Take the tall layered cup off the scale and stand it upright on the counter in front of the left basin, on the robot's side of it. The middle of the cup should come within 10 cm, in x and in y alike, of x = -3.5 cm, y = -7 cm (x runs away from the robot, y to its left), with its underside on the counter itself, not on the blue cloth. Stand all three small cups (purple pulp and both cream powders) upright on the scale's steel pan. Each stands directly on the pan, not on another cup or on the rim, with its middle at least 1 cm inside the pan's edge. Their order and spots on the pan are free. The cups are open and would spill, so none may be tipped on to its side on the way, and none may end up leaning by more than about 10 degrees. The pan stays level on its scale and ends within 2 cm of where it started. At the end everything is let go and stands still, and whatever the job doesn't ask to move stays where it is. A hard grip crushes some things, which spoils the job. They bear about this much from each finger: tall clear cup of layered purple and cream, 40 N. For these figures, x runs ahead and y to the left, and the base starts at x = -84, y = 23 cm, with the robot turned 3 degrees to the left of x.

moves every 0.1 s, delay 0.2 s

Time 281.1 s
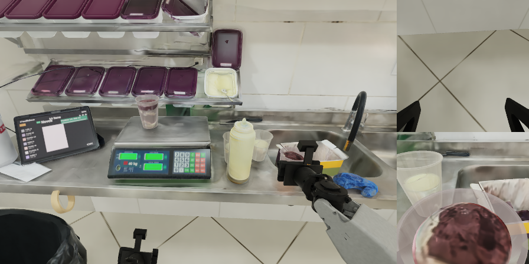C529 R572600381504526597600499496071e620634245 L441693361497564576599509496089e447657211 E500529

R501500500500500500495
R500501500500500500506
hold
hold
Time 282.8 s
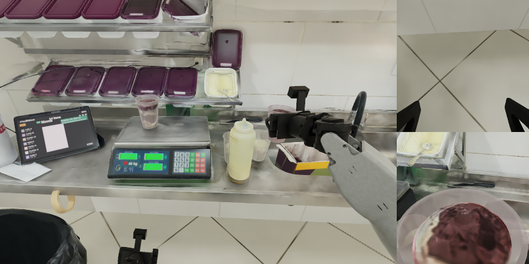C529 R557563390486529595599499514071e617617275 L441693361497564576599509496089e447657211 E500529

R446449526502494501500e474458548
R447460523502496501500e475462541
R450468521503497501500e477467534
R467476513503498502500e489473522
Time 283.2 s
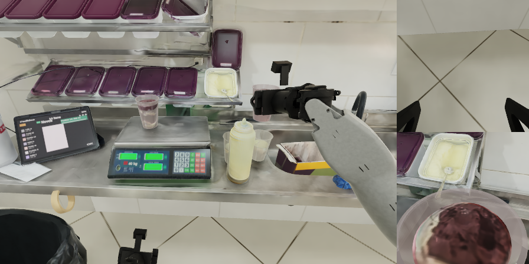C529 R541550400480529594598499521071e611604289 L441693361497564576599509496089e447657211 E500529

R474485510502499502500
R476494511
R470499515e484486514
R471498507e493484511
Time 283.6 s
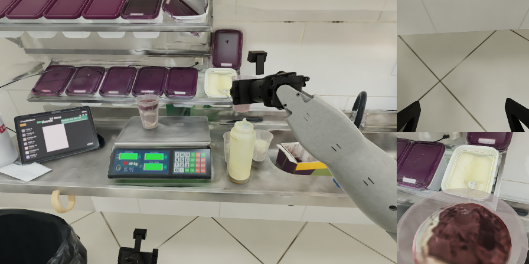C529 R530546404478528593597499523071e606597297 L441693361497564576599509496089e447657211 E500529

R472496505502499501500
R477493511504503502500
R471499514503503501500
R470502506e484492509
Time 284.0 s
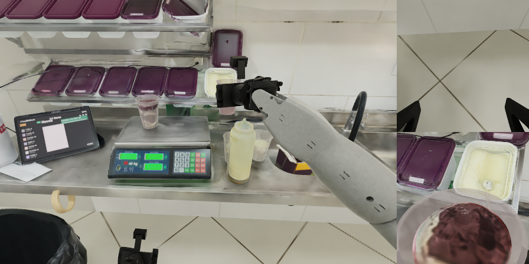C529 R519549409478528594597499523071e601594301 L441693361497564576599509496089e447657211 E500529

R468503503e484492509
R472500508502501501500
R474498514503504501500
R473500506
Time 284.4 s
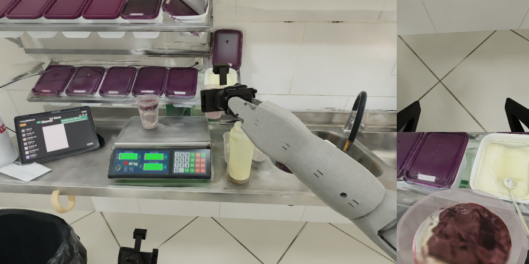C529 R508555412479528594597499522071e594593304 L441693361497564576599509496089e447657211 E500529

R469501504
R469503509
R470504515
R475501509
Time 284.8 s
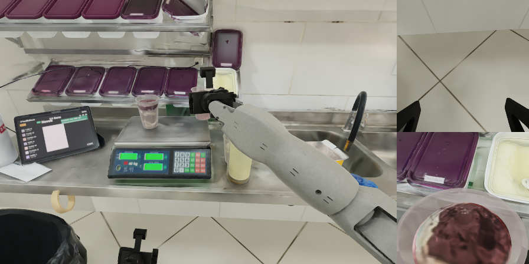C529 R498559416481528594598499520071e585593306 L441693361497564576599509496089e447657211 E500529

R473500509501497502500
R473499514502496502500
R473501518502497501500
R478500512e477499503
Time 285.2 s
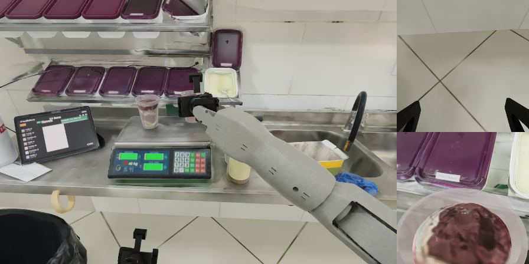C529 R489564421479528594598499522071e577593308 L441693361497564576599509496089e447657211 E500529

R480498509502497501500e480500501
R482499508502496502500
R486503509501497501500
R491500508
